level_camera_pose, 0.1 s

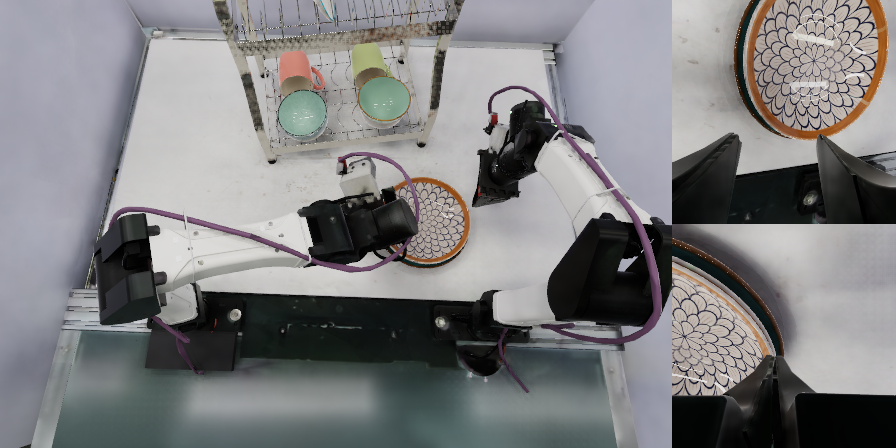R 306 745 288, -13 98 14, 99 14 -9, 0. L 92 683 204, 33 77 54, 89 -44 9, 59. Camera 827, 0 95 30, 100 0 0
R577686322487598514599514491000 L523671301533577554589456509059

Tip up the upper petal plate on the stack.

R575689312486599499599514491000 L523671301533577554589455509060
